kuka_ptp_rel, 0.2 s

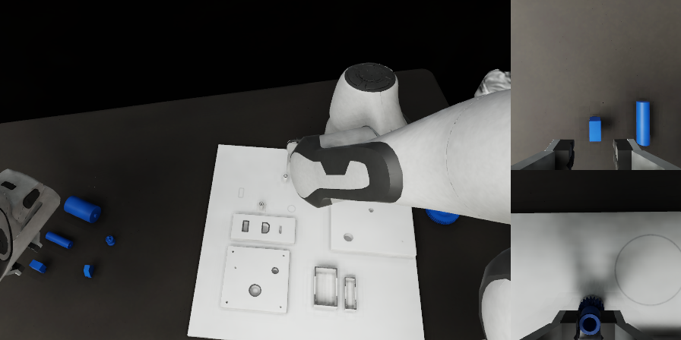R joints 2 17 0 -129 0 146 63, 544 -225 34, 0 0 -100, -27 -96 0, 14. L joints 4 5 5 -139 -2 145 1, 481 333 67, 0 0 -100, 82 -57 0, 29. Camera 143 7 765, 53 -9 -85, -18 -98 0

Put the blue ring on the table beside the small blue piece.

R: PTP_REL {A1 -0.19, A2 -2.54, A3 -0.11, A4 0.17, A5 0.06, A6 -2.67, A7 -0.39}
R: GRIP(0.0)
L: PTP_REL {A1 0.03, A2 0.20, A3 -0.01, A4 0.29, A5 -0.12, A6 -0.12, A7 0.23}
